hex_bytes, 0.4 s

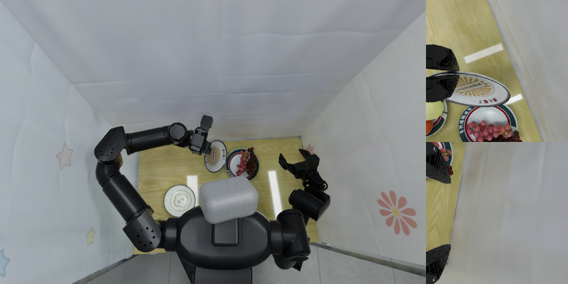R 393 1129 313, -19 57 80, 97 -1 23, 92. L -22 1165 315, 14 99 8, 94 -10 -32, 4. Camera 1373, 1 95 30, 100 -1 0

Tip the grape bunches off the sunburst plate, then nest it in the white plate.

8008008008008008000006A572A8175E5747AB2FFF
